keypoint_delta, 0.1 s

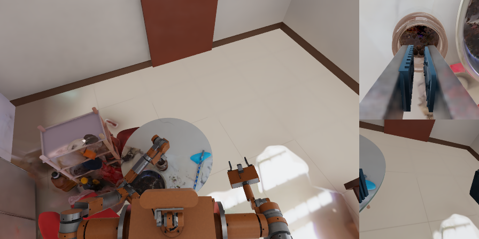R 328 1212 481, -5 35 93, 95 -29 16, 88. L -159 1308 546, 1 100 0, -62 0 -79, 8. Camera 1470, -2 83 55, 100 2 0

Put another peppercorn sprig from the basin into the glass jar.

L501552502500501503493501495
